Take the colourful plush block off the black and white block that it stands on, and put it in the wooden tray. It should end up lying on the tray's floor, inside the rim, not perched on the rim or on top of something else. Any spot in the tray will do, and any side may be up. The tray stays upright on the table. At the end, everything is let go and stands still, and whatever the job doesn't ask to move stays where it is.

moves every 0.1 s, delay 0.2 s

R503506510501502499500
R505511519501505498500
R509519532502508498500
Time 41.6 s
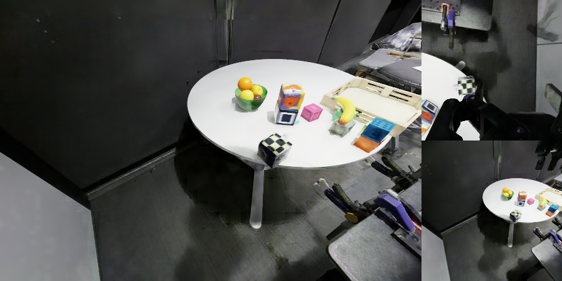C545 R551506308486596475416475452089e645432240

R512524541503511497500
R513526544503512496500
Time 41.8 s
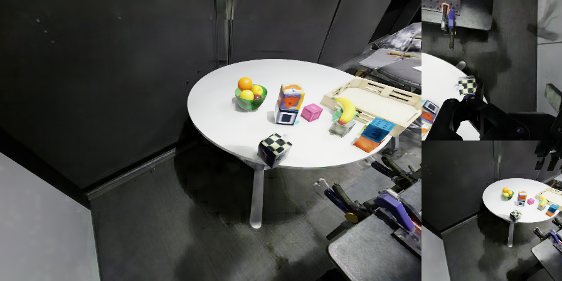C545 R552507310486596475415475453089e645432241

R513526544504512496500
R512525544504512495500
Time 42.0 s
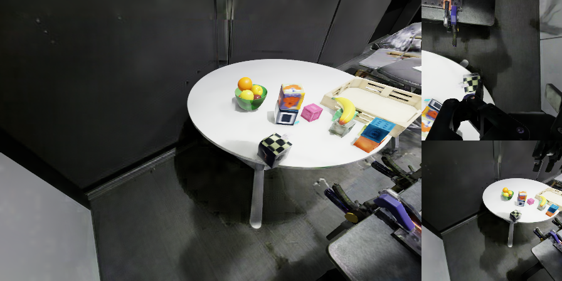C545 R553511316486596477413476457089e643432243

R511524543504512495500
R512524543504512495500
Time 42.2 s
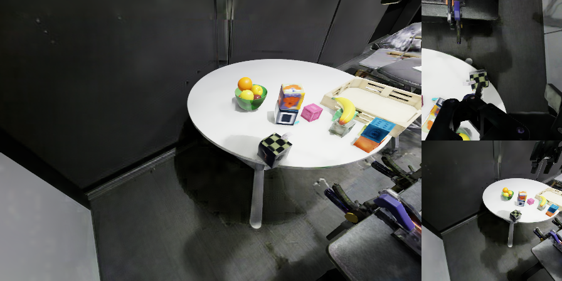C545 R555514322486597478410478461088e641432245

R512524544504512496500
R511522543504512496500
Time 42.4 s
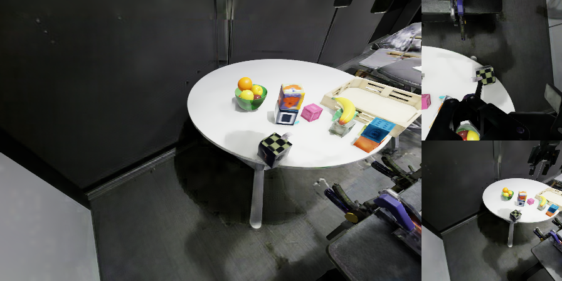C545 R557518328487597480408481466088e639431248

R511522544504512496500
R511522545504512496500
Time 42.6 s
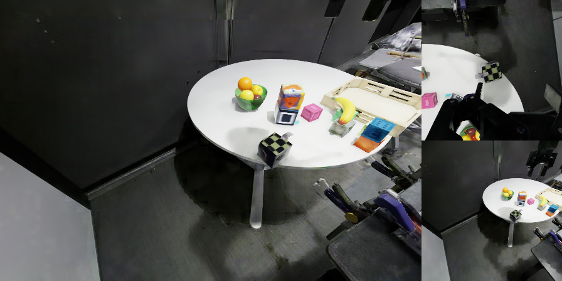C545 R559522334487598482406483470088e638431251

R510520545504512496500
R510520547504512495500
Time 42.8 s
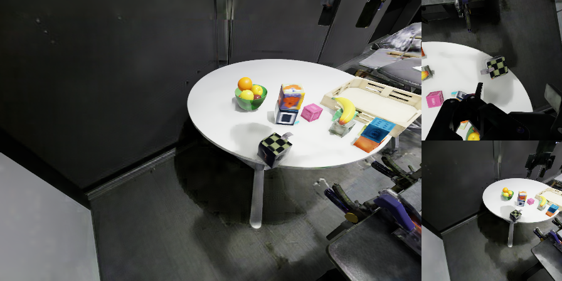C545 R561526339488598485404484475088e636431254

R510520548504512495500
R509520547503512495500
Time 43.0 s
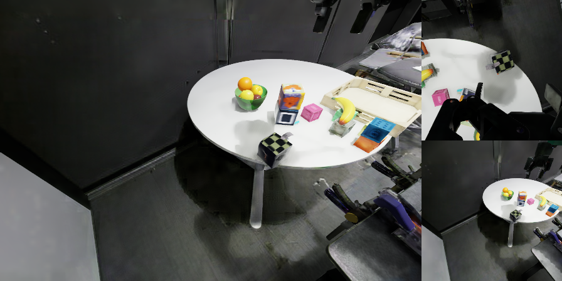C545 R563530345489598487403486480088e635431257

R508522547503512496500
R509523548503512496500
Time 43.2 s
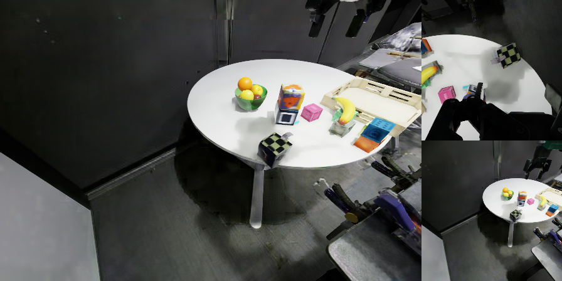C545 R565533351490599489402489486088e633432261

R508523547504512496500
R509524547504512495500
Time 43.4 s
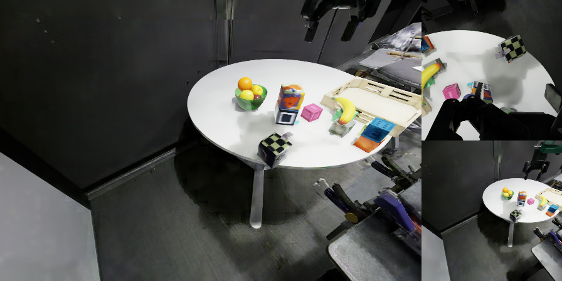C545 R566537357491599490401490491088e631432265

R508525546504512495500
R508524545504512496500
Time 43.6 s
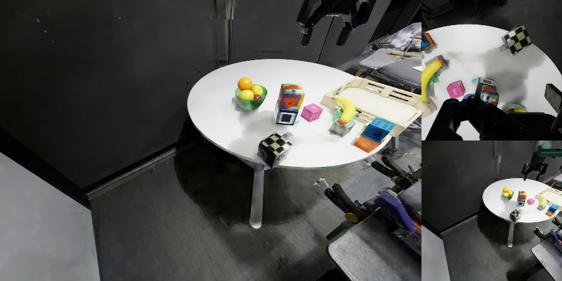C545 R568541363492599492400492496088e630433270

R508526545504512496500
R509528545504512496500
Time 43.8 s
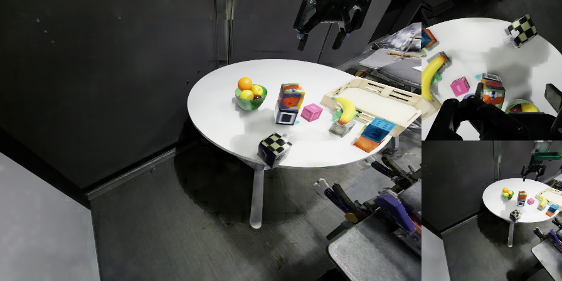C545 R570545368494600493400494501088e628435274

R508528544504512496500
R507529541504511496500
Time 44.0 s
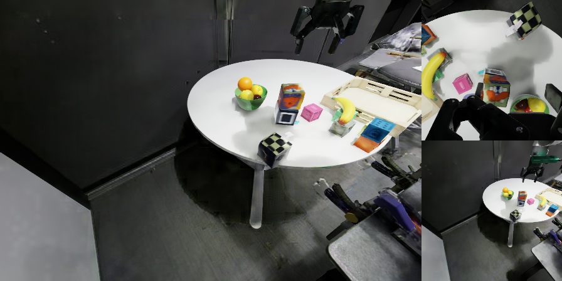C545 R571549373495600495400495507088e626436279

R506527537503509496500
R504523532503507497500
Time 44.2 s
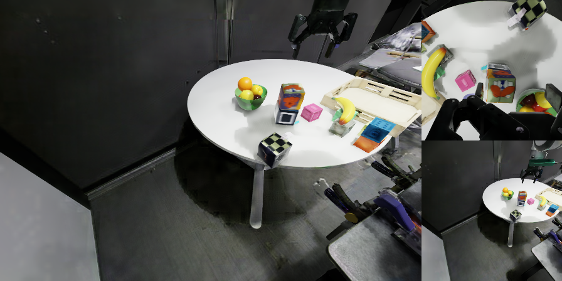C545 R573554379496600497401497512088e625438283

R503518528503506497500
R503513524503506498500
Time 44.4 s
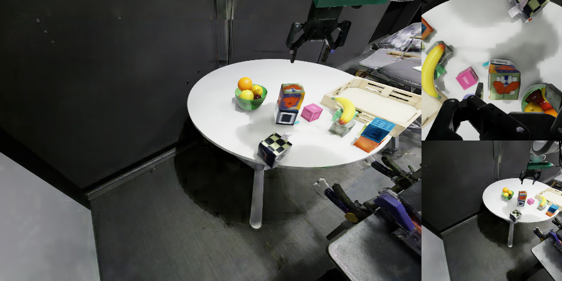C545 R574559383498600497401498516088e623440288

R502507519503505498500
R502506516502503498500
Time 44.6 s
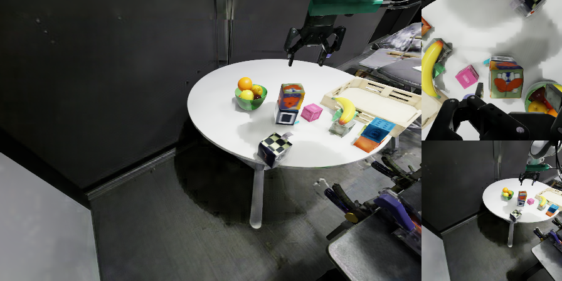C545 R574562386498600498402499518088e622442291

R502505515502502498500
R502505514502502499500
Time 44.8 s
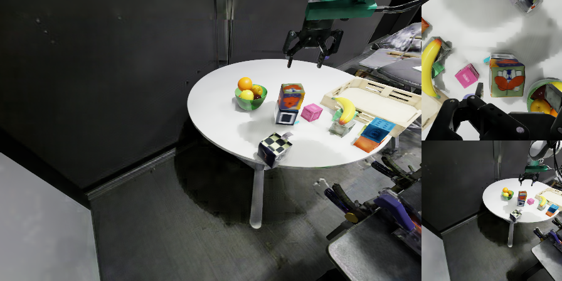C545 R575564387499600498402499520088e622443292

R502506515502502499500
R502506515
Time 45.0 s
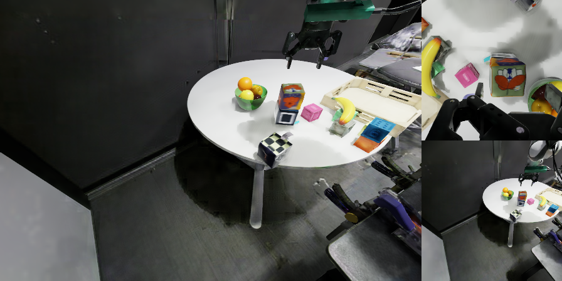C545 R575565388499600498402499520088e621444293

R502506515
R501504513
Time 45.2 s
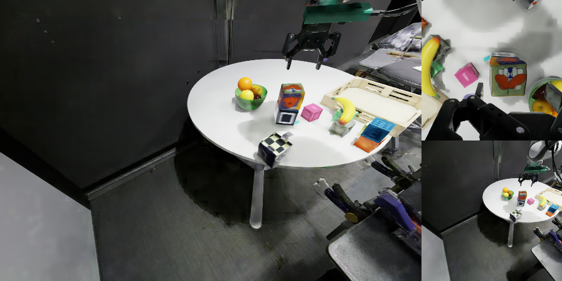C545 R575566389499600498402499521088e621444294

R501502511
R501500510
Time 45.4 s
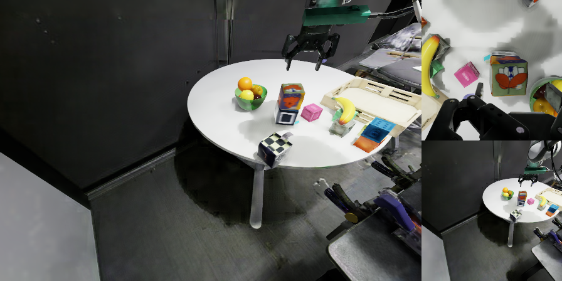C545 R575567390499600498402499521088e621445295

R501498509
R501497509
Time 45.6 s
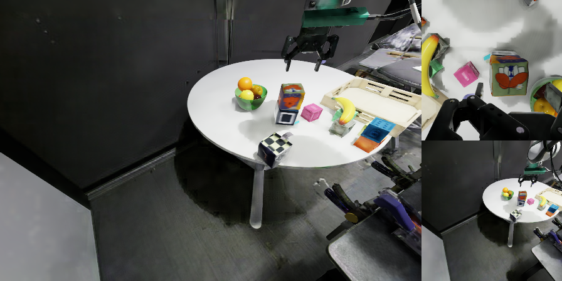C545 R575568390499600498402499521088e620445296

R501497509
R501498507
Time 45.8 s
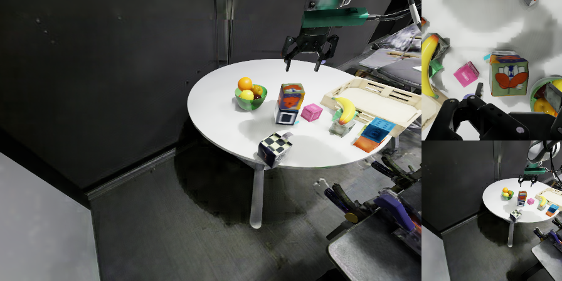C545 R575568390499600498402499521088e620445296

R500500505
R500501502
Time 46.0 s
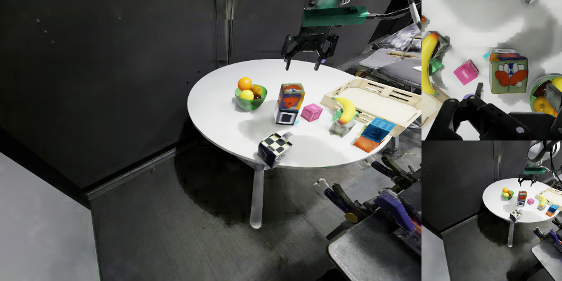C545 R576567391499600499402500521088e620445296

hold
hold
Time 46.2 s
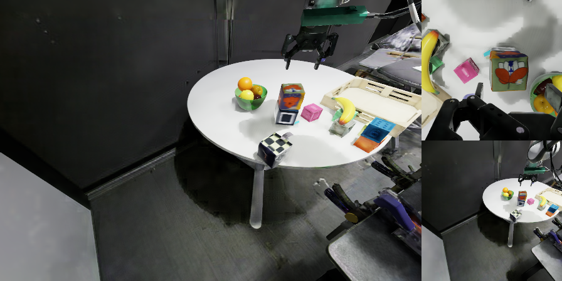C545 R576567392500600500402500522088e620446296

hold
hold
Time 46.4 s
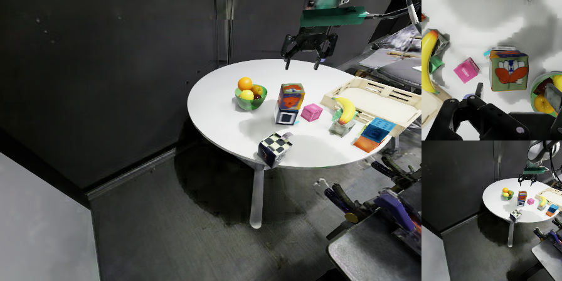C545 R576567392500600500402500522088e620446296

hold
R498507504500499500500
R497514509
R495523512500498500500
R495531514
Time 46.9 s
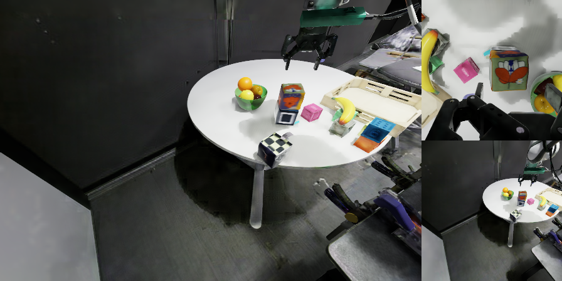C545 R576568393500600500402500522088e620446297

R496533511
R497532507
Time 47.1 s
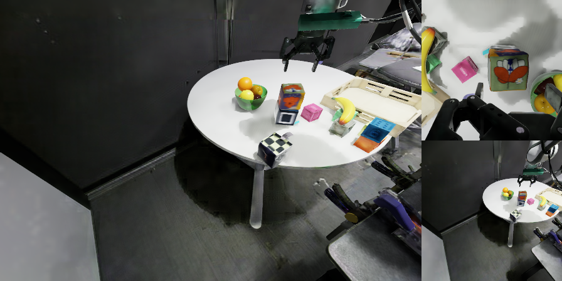C545 R575571394500600500402500522088e619448299

R499528504
R500524502
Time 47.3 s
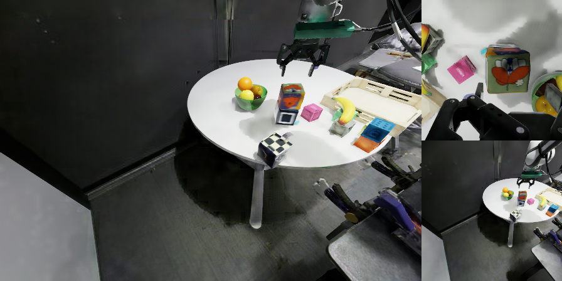C545 R575576395500600500402500522088e618450302

R500521502
R500520501
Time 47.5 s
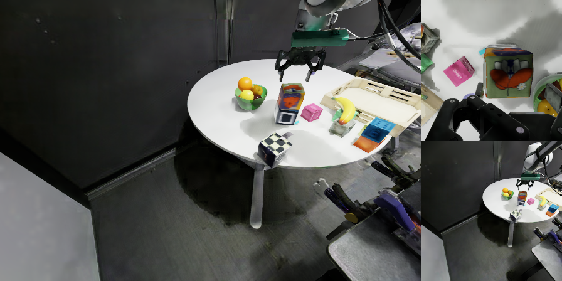C545 R574581396500600500402500522088e617452304

R501520500
R502519499
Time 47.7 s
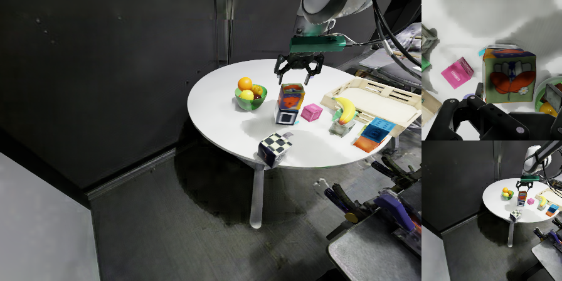C545 R574584396500600500402500521088e616454305

R502517498
R502513497
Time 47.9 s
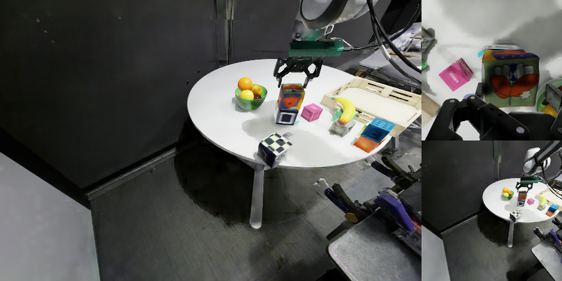C545 R574587396500600500402500522088e616455306

R503510497
R503508496
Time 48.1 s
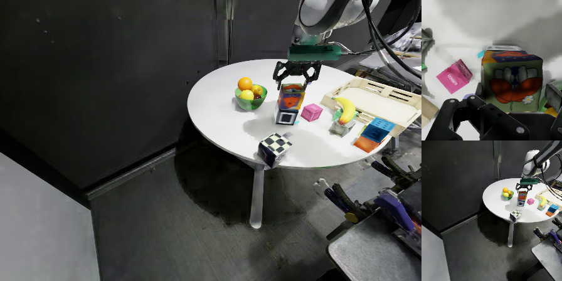C545 R574589396500600500402500522088e616456307

R503508496
R504509495
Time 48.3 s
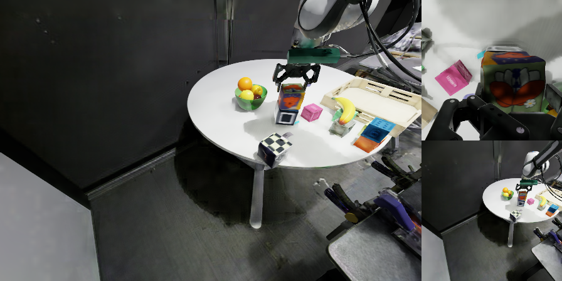C545 R574591396500600500402500522088e615457308

R504510494
R504507494
